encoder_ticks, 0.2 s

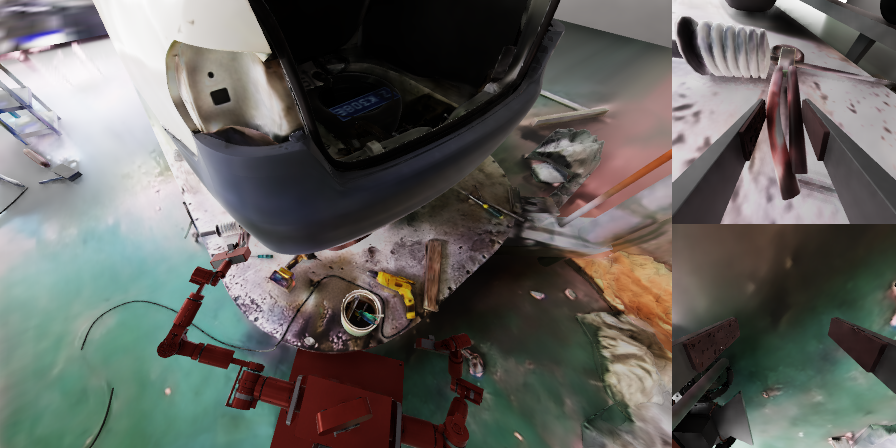R joints 140 -59 -101 -102 50 140 25, 376 -400 -307, 2 2 -100, 2 -100 -2, 94. L joints -88 23 76 -91 94 -49 137, 604 674 60, 80 25 -54, 39 -91 15, 36. Torso joints 0. Base. Head 28 24. Camera 177 53 1093, 53 12 -84, 22 -98 -1
3639,1376,899,892,2622,3639,2332,94,1045,2308,2916,1008,3114,1496,3609,36,0,0,0,2048,2365,2321

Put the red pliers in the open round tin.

3639,1376,899,892,2622,3639,2332,94,1046,2310,2903,1005,3076,1505,3581,0,0,0,0,2048,2364,2320
